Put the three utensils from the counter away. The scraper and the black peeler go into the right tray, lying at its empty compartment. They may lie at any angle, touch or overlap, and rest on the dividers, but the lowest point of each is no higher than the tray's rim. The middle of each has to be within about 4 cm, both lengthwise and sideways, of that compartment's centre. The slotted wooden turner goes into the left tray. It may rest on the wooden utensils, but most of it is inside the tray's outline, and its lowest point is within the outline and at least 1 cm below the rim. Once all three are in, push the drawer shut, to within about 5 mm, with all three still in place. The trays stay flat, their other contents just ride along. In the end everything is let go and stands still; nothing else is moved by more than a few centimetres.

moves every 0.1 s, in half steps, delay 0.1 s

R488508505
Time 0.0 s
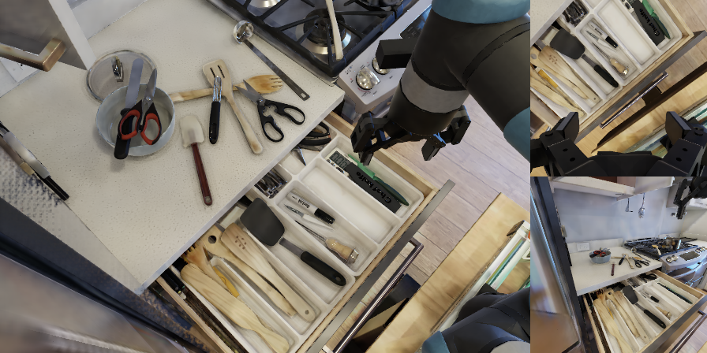C563 R549633327500600498600500509085

R476516510
R445538524500496500493
R422554534500494500493
R393574546500492500486
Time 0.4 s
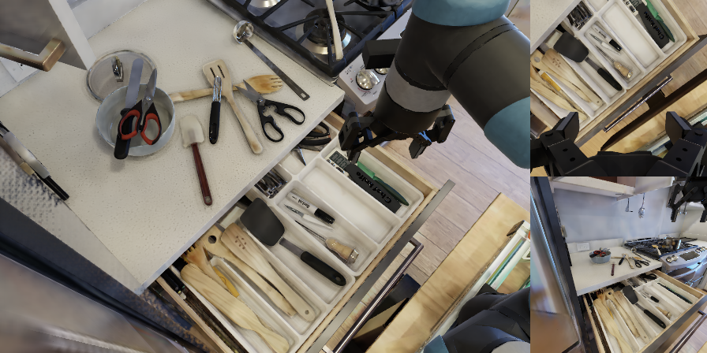C563 R544637330500600498599500510082

R384582550500492500493
R374586553500490500487
R374586553500490500493
R374586553500490500485
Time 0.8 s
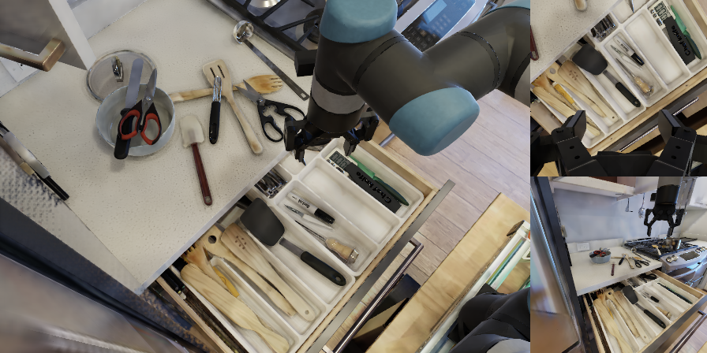C563 R520653341500600499599501516066

R377588552501490498491
R377588552501490498483
R377590552501488498490
R377592552500490500485
